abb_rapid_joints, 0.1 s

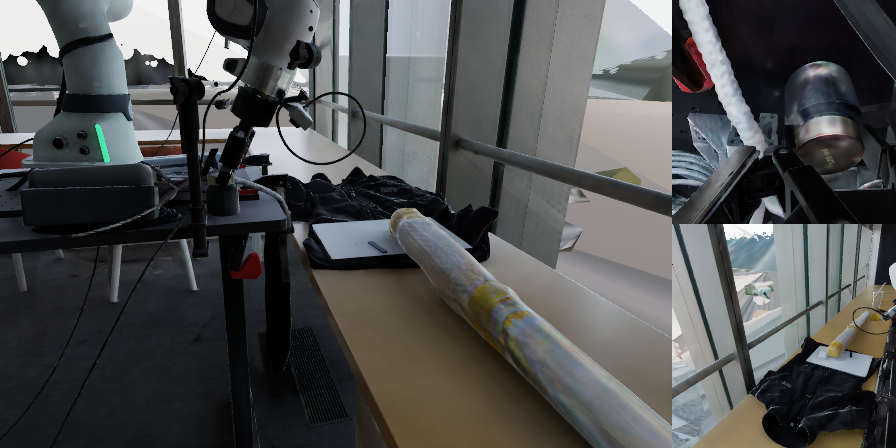R joints -15 13 -19 -150 -9 139 162, 239 -216 172, -42 6 -91, -16 -99 1, 48. Camera 243 -1041 357, 23 92 -32, 97 -24 1
MoveAbsJ [-14.9,13.0,-19.4,-149.9,-9.1,139.3,162.3], vmax, fine, tool0;
g_MoveTo 48.0;

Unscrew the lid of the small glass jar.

MoveAbsJ [-14.2,15.2,-19.0,-149.5,-6.2,138.9,162.1], vmax, fine, tool0;
g_MoveTo 8.1;
